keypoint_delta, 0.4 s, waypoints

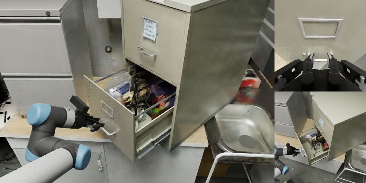R -169 683 670, 57 65 51, 67 -1 -74, 31. Camera 976, 0 61 79, 100 0 0

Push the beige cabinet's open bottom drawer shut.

R518498517521499476479499522
